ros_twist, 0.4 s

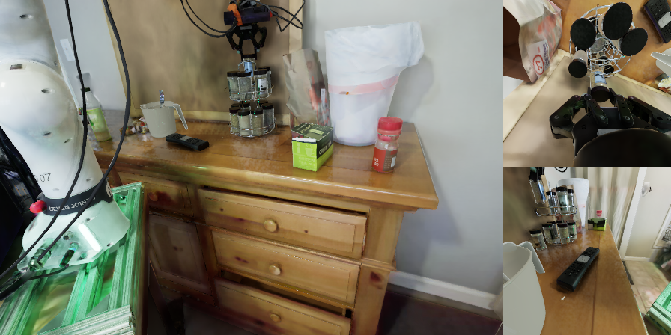R 536 382 270, 12 35 -93, -94 33 0, 44. Camera 227 -579 348, 25 85 -46, 94 -32 -8

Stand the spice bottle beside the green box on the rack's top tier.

twist: {linear: {x: -0.007, y: -0.008, z: -0.018}, angular: {x: 0.00, y: 0.00, z: 0.00}}
gripper: {position: 0.004}
